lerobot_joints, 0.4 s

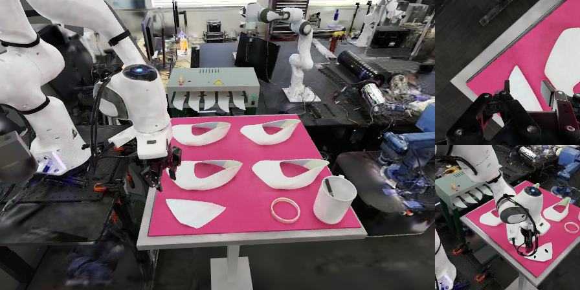R joints -12 6 -14 -151 4 157 9, 391 -190 97, 2 1 -100, 63 77 2, 52. Camera 531 -680 632, 2 78 -63, 100 -4 0
{"j1.pos": -11.9, "j2.pos": 5.5, "j3.pos": -13.8, "j4.pos": -150.6, "j5.pos": 4.2, "j6.pos": 156.9, "j7.pos": 8.9, "grip.pos": 59}

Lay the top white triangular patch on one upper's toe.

{"j1.pos": -13.1, "j2.pos": 13.1, "j3.pos": -12.2, "j4.pos": -148.7, "j5.pos": 7.9, "j6.pos": 162.0, "j7.pos": 3.7, "grip.pos": 59}
